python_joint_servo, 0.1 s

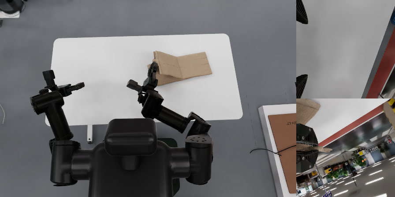R joints -29 -19 62 -98 2 63 -47, 575 -103 125, 97 -17 -14, 5 -44 90, 9. L joints -11 14 22 -114 -12 88 -57, 468 337 93, 61 -38 -70, -6 -90 43, 94. Camera -22 -47 1281, 31 -2 -95, -2 -100 1
right.servo_j([-0.506, -0.326, 1.088, -1.711, 0.027, 1.097, -0.814])
right.gripper.move(0.009)
left.servo_j([-0.184, 0.238, 0.381, -1.994, -0.206, 1.536, -0.996])
left.gripper.move(0.094)

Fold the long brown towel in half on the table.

right.servo_j([-0.504, -0.323, 1.092, -1.707, 0.029, 1.096, -0.814])
right.gripper.move(0.000)
